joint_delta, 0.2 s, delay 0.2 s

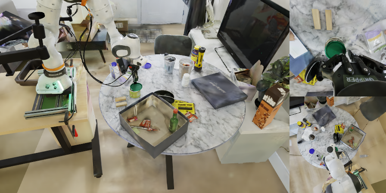R joints -11 24 5 -137 -5 163 -3, 485 -51 84, -1 0 -100, -1 100 0, 20. Camera 307 -1080 907, 17 71 -68, 97 -24 -1

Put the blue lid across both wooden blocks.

R533431525519505413552499
